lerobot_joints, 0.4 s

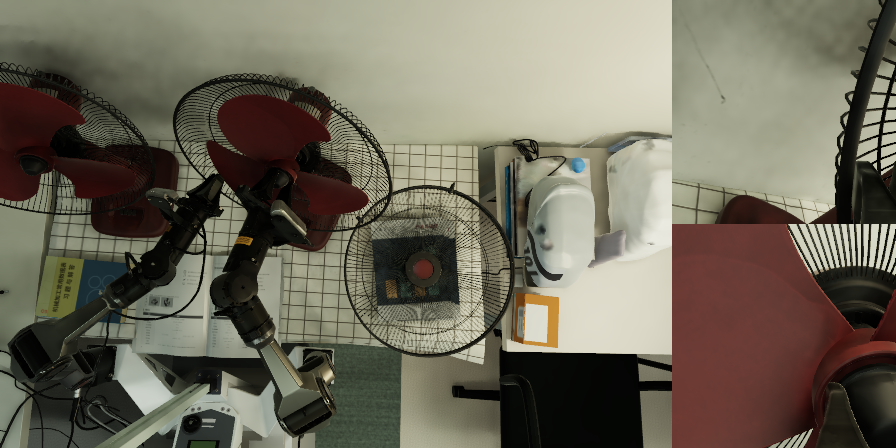R joints 31 82 -95 -52 58 108, 403 -236 445, 90 -26 -34, -43 -49 -76, 40. L joints -50 107 -92 -96 -26 54, 436 -79 326, 89 -41 -22, -22 -78 58, 10. Camera 210 -347 1213, 15 0 -99, 2 -100 0
{"right_j1.pos": 31.2, "right_j2.pos": 82.4, "right_j3.pos": -94.7, "right_j4.pos": -52.1, "right_j5.pos": 58.2, "right_j6.pos": 107.8, "right_grip.pos": 40, "left_j1.pos": -49.7, "left_j2.pos": 106.5, "left_j3.pos": -92.1, "left_j4.pos": -95.6, "left_j5.pos": -25.6, "left_j6.pos": 53.6, "left_grip.pos": 10}

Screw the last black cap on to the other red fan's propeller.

{"right_j1.pos": 31.9, "right_j2.pos": 82.7, "right_j3.pos": -94.6, "right_j4.pos": -52.3, "right_j5.pos": 58.6, "right_j6.pos": 107.8, "right_grip.pos": 55, "left_j1.pos": -49.7, "left_j2.pos": 106.6, "left_j3.pos": -92.1, "left_j4.pos": -95.6, "left_j5.pos": -25.7, "left_j6.pos": 53.6, "left_grip.pos": 12}
